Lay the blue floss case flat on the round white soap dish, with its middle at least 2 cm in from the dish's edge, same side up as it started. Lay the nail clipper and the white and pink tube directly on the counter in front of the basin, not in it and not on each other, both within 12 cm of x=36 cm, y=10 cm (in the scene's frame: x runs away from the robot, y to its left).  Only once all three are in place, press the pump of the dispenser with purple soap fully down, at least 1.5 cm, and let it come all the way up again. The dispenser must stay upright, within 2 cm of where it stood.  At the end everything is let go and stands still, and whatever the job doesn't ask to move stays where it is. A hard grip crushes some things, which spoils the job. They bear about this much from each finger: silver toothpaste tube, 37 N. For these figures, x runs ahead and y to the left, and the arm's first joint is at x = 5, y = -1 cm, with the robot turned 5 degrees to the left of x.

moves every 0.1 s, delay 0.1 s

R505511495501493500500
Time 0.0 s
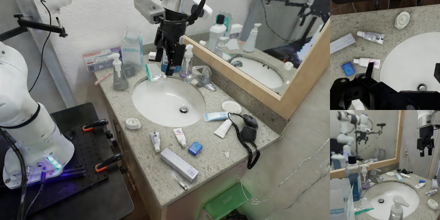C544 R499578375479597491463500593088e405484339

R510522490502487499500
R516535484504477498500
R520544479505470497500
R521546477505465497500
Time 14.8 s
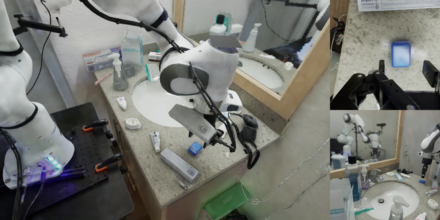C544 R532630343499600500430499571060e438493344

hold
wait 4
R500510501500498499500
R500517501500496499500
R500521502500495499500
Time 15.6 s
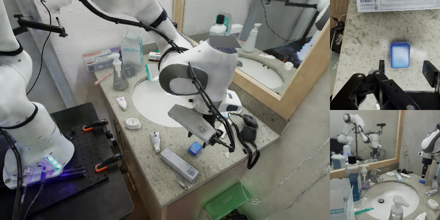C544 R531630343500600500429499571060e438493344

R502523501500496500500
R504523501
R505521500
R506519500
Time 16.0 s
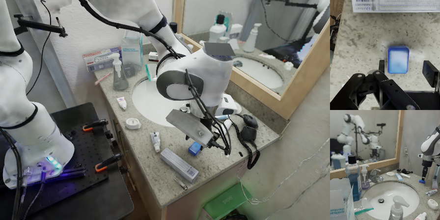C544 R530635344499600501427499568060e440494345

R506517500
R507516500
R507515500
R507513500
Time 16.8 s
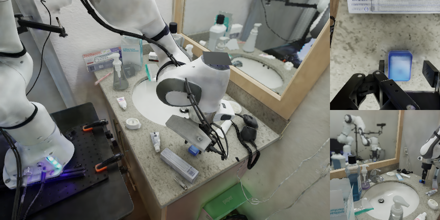C544 R530640344499600501427499568060e443496345

R507507500
R507507500
R507507500
R507507500
R506505501
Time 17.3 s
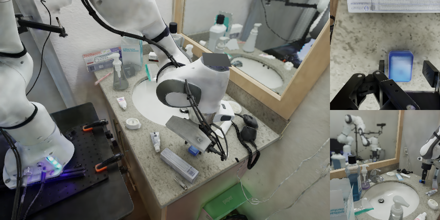C544 R530641344500600501427499568060e444497345

R505503501
R503500500
hold
hold
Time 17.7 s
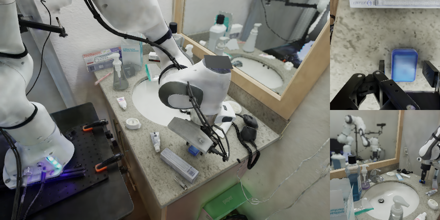C544 R531642344500600500426500568060e445498346

hold
R498499500
R498499500
R498499500
R498499500
R498499500
R498499500
R498499500
R498499500500500500460
R498500500500500500460
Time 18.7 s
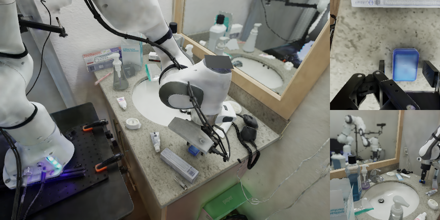C544 R532642344500600500426500568060e445498346

R498500500500500500460
R498500500500500500460
R498499500500500500464
R498499500500500500464
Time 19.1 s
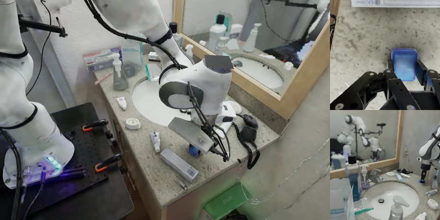C544 R532642344500600500426500568036e445498346

R498490500500500500464
R498481500
R500467502500502500490
R501455504
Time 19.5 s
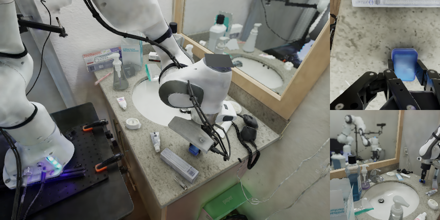C544 R532640344500600501426500568036e444497345

R509453512499506500490
R516454519499510500490
R529463532498515500490
R540473541498519500490
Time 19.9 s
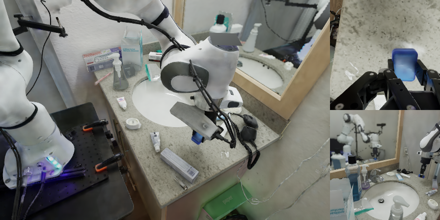C544 R534628348501600504430498571036e438494345

R550484550498523500490
R557494555498526500490
R561502558498529500490
R564507561499530501490
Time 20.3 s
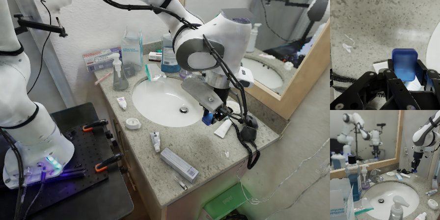C544 R545620363504600504446498584036e441495349

R565508562500530501490
R566507563500530501490
R565509561500528500490
R564512560499526500490
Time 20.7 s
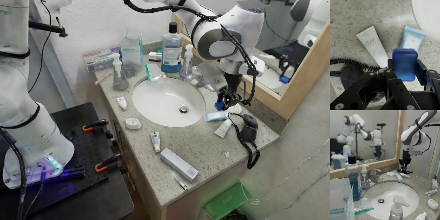C544 R561619381505600505471497596036e451504357

R558520553499522500490
R552527547498519500490
R541535534498513500490
R533540525498509501490
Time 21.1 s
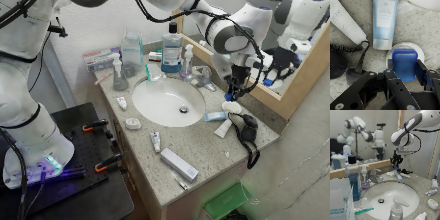C544 R575622396507600506490495599036e460516364

R523539515498506501490
R516536509498505501490
R512528505498504500490
R510522504498503500490
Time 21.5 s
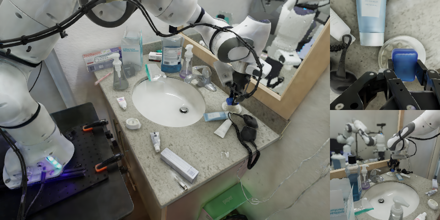C544 R579633400506600505494496600036e466526368

R509517503498503499490
R509515503499503499490
R508512503499503499490
R509509503499503498490
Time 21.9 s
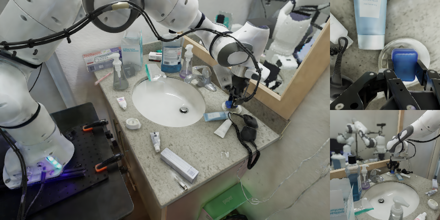C544 R579636400505600504494496600036e467529368

R509507504499503498490
R509506504499503498490
R508507504499503498490
R508507504499503499490
R507507503499503499490
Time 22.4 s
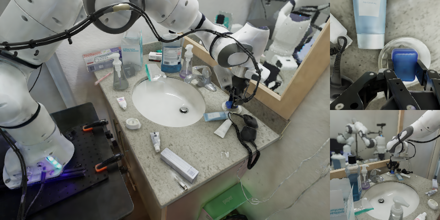C544 R580637400505600504495496600036e468530368

R505505502
R503503501
hold
hold
